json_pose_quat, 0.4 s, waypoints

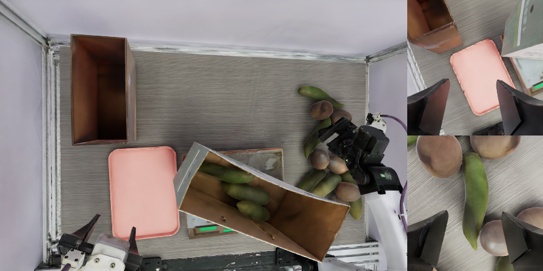R 439 -359 100, 48 -34 -81, -58 -82 0, 73. L 283 290 381, 71 -29 -64, -38 -93 0, 65. Camera 455 204 852, -1 -17 -99, 0 -99 17
{"right": {"position": [0.439, -0.359, 0.100], "rotation": [0.097, 0.906, -0.287, 0.296], "gripper": 0.073}, "left": {"position": [0.283, 0.290, 0.381], "rotation": [0.083, 0.888, -0.173, 0.419], "gripper": 0.065}}

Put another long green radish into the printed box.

{"right": {"position": [0.443, -0.371, 0.102], "rotation": [0.113, 0.892, -0.308, 0.312]}, "left": {"position": [0.284, 0.290, 0.381], "rotation": [0.084, 0.888, -0.173, 0.418]}}
